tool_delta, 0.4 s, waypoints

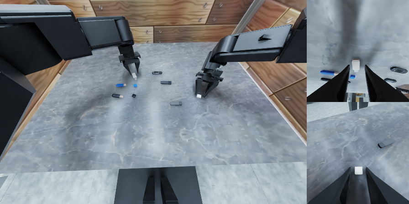R 229 349 243, -30 67 -68, -91 0 40, 37. L -115 343 393, 10 97 -22, 93 -1 37, 37. Base. Camera 367, -1 87 49, 100 1 0

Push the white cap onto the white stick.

R496499503500500500499 L500500505500500500501 B500500500
